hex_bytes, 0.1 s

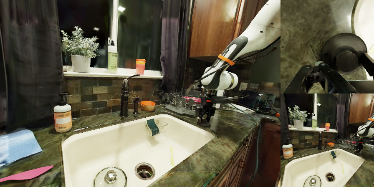R 437 290 687, 1 100 -3, -96 0 -29, 62. Camera 309, 1 19 98, 100 -7 0

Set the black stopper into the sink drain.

8008008008008008004C5
